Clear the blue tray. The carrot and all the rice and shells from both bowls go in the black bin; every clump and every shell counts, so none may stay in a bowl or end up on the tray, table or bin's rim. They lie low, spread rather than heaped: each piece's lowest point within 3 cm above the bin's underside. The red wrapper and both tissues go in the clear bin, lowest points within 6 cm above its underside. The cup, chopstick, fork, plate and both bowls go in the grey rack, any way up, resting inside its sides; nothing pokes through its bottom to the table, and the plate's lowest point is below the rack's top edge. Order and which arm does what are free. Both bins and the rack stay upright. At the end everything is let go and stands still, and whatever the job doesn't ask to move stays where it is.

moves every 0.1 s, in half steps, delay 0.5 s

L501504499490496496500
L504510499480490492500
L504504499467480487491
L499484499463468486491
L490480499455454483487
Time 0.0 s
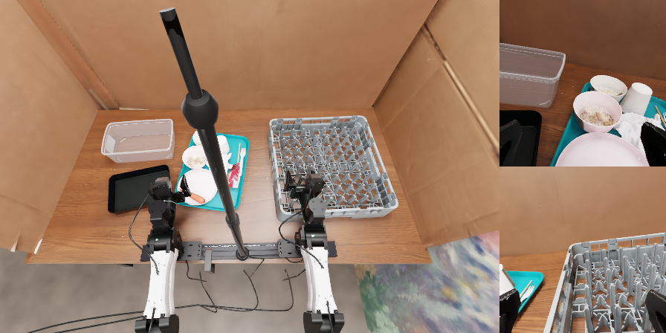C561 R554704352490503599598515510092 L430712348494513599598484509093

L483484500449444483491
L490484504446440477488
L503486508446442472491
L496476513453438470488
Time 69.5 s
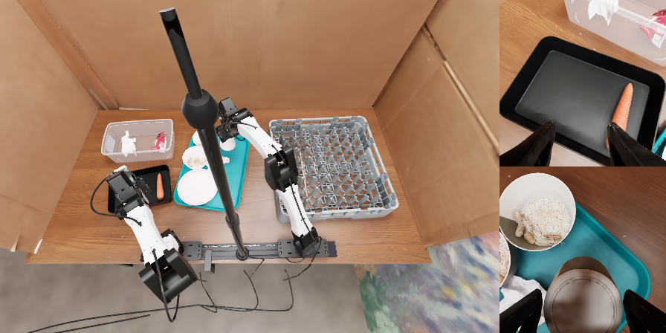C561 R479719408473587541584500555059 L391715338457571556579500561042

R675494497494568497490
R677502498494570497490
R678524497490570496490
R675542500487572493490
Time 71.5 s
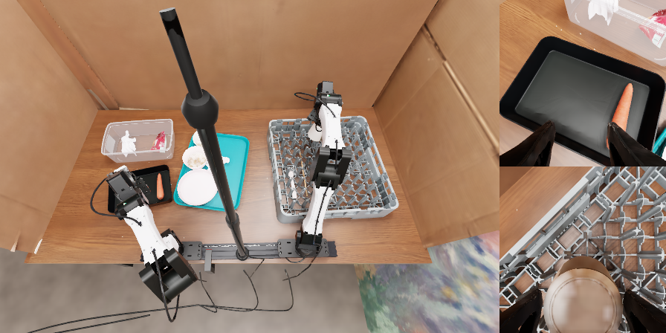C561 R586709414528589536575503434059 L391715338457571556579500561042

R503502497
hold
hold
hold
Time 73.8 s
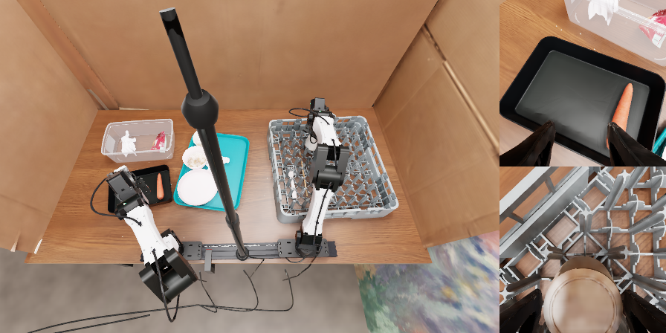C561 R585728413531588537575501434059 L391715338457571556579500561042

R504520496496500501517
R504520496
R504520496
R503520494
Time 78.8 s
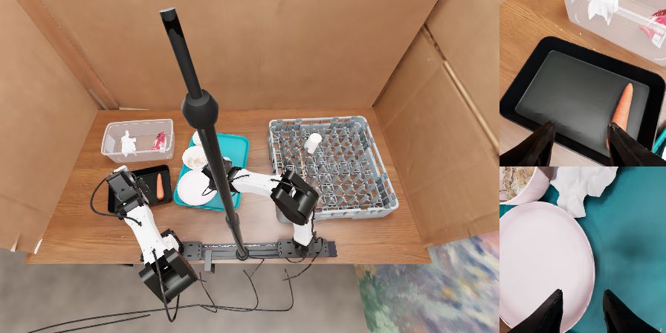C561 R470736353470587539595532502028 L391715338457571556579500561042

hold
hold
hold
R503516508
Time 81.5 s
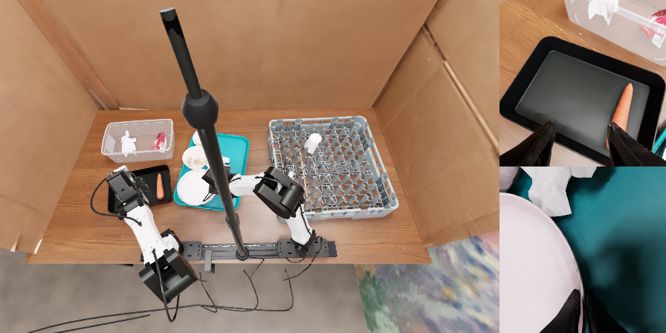C561 R468752356470586542595532501003 L391715338457571556579500561042

R527428496
R527406499501500507497
R510400513504500510497
R499406521504498510497
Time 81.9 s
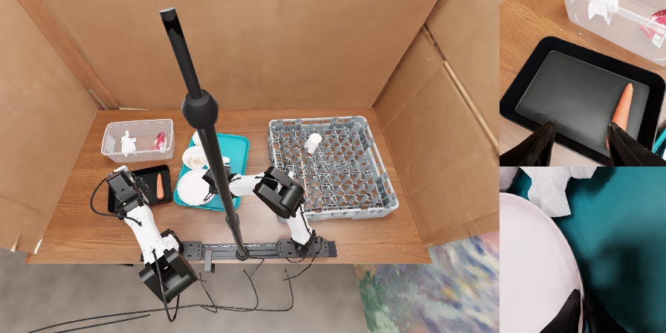C561 R468752357471586542595532501003 L391715338457571556579500561042

R489428523504498510497
R477436523506498514497
R475440517507498516497
R475444511506500514497
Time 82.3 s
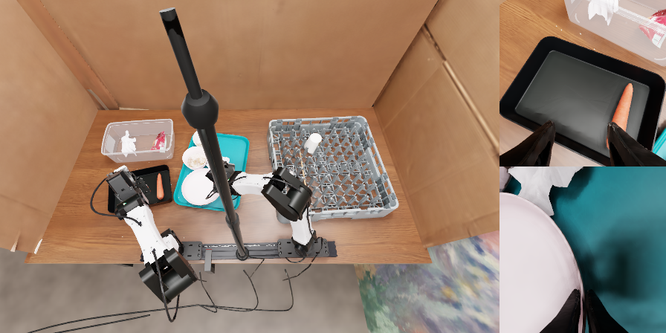C561 R474746355474588540596528500003 L391715338457571556579500561042

R473442513507500516497
R473442513507500516497
R473442513507500516497
R477450511507500513497
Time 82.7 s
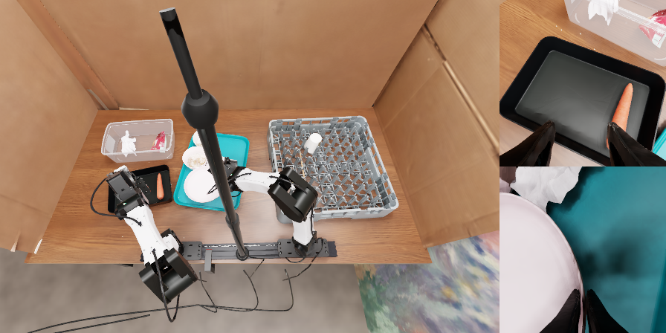C561 R477743357476589539597526500003 L391715338457571556579500561042

R487470507503500508497
R496492501
hold
hold
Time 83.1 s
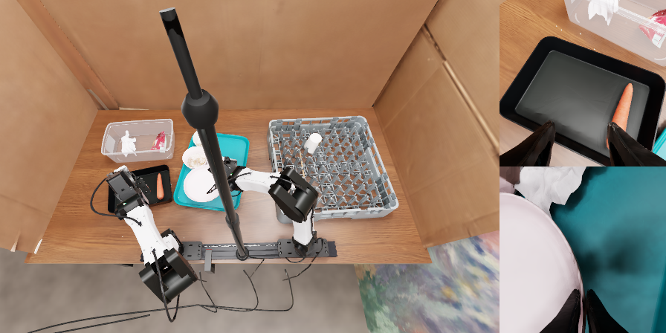C561 R476741357474588539596528501003 L391715338457571556579500561042

hold
hold
R523492508503502492497
R542480517506504483497
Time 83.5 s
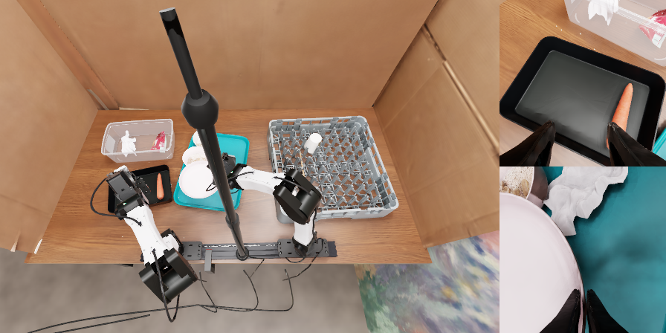C561 R474736358470586541595533502003 L391715338457571556579500561042

R572454521507502473497
R589428527511500469497
R606406532513496462497
R617400535513494456497
R626400535513490450497
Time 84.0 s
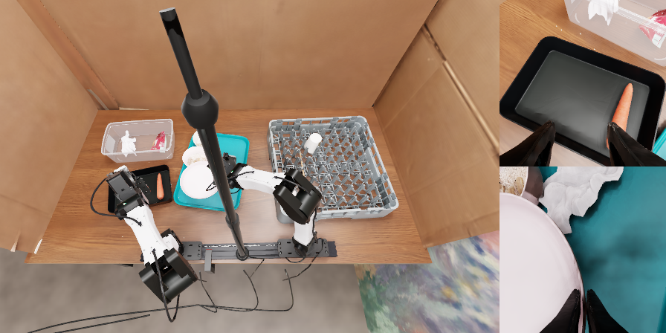C561 R476736358472588540595530501003 L391715338457571556579500561042

R630404534513490448497
R632404532510488445497
R634404532508488443497
R634402532510488442497
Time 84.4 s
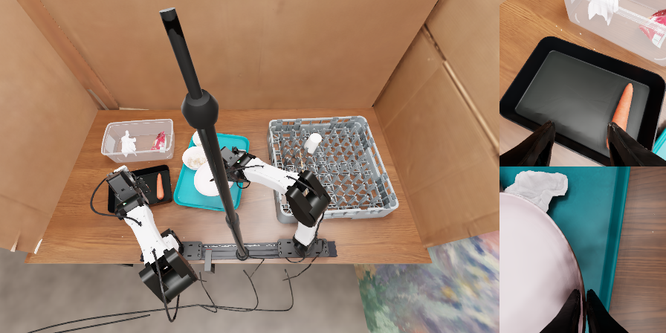C561 R492726359490592537599511499003 L391715338457571556579500561042

R637402532508486441497
R640400529507486439497
R641400528506488438497
R643400527504488436497
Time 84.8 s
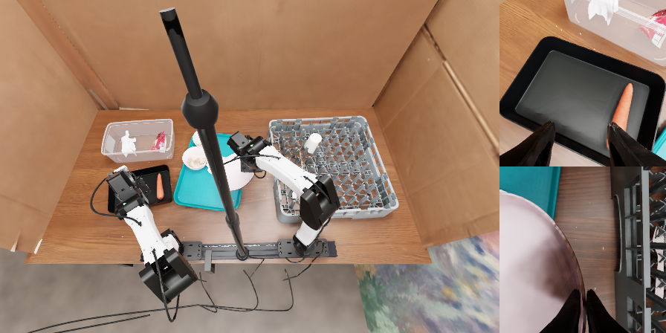C561 R514711362513592536599485502003 L391715338457571556579500561042

R644400525503488435497
R651416524498488431497
R656432522497488426497
R658458519493488425497
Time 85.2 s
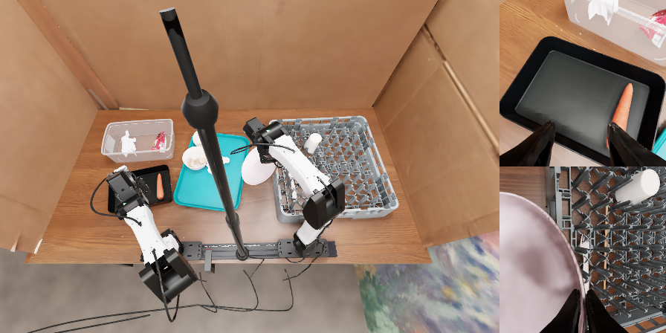C561 R536696365535586537592460505003 L391715338457571556579500561042

R661486505483490421497
R648512493472494424497
R633526486464494428497
R609542484465492439497
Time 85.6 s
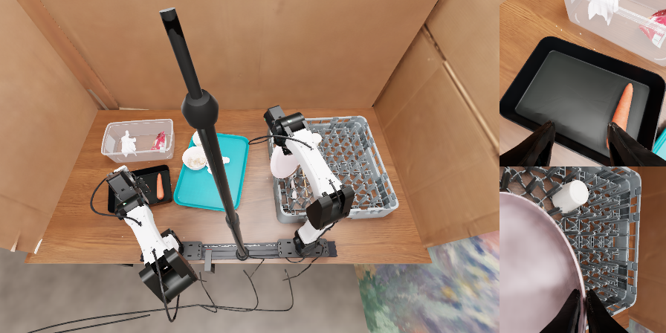C561 R558682370555573540578438505003 L391715338457571556579500561042

R592556484465492451497
R559560480463492466497
R534562480465494476497
R511542486475494486497
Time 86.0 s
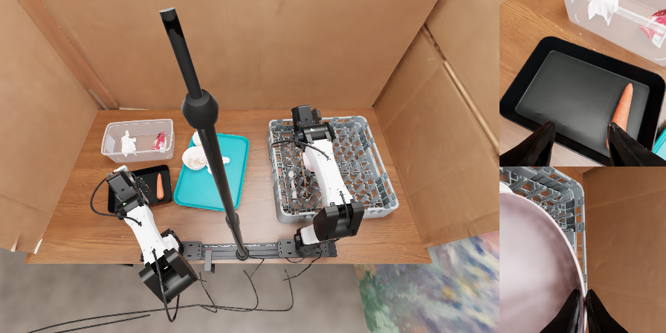C561 R582677375573551546557418500003 L391715338457571556579500561042

R504522490483498492497
R501514493489500494497
R501514493492500497497
R501532496492500497497
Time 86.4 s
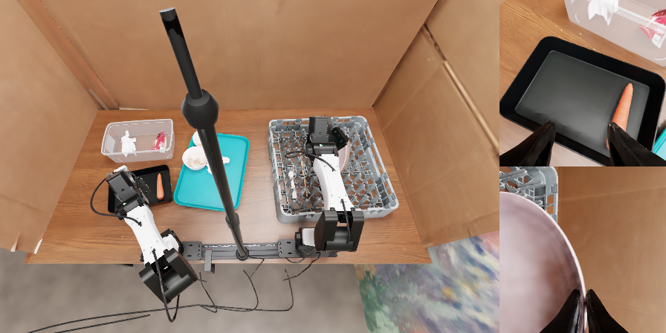C561 R596682375581538545539408506003 L391715338457571556579500561042

R501550496490500496497
R503572497487502496497
R501592496482502496497
R501598496483502497497
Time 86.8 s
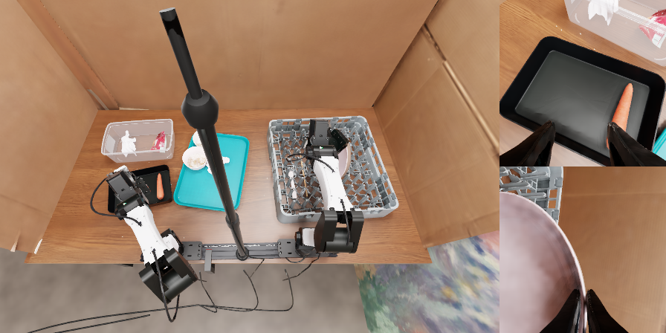C561 R597684374581538545536408512003 L391715338457571556579500561042

R501606493483502497497
R501606490483502497497
R501606487484502496497
R501590487486502497497
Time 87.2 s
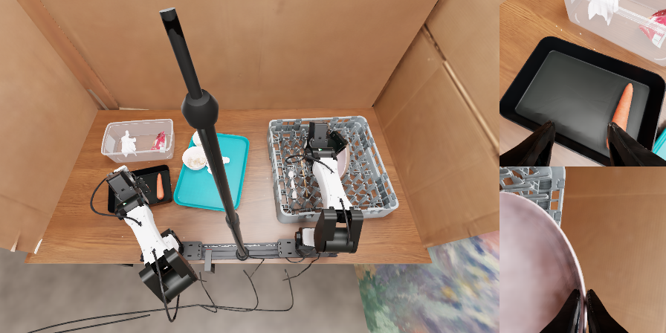C561 R597689375581537546536407512003 L391715338457571556579500561042

R501576484486502497497
R501544484492502497497
R501526482494502497497
R501522484494502497533
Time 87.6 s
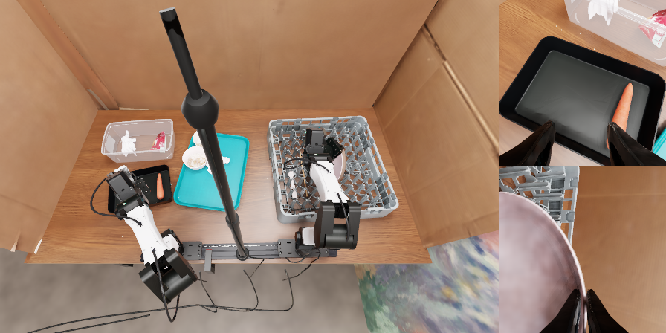C561 R597699375581537545536407513003 L391715338457571556579500561042

R501520484494502497533
R501522484494502497520
R501522484493502496500
R501526484492502497500
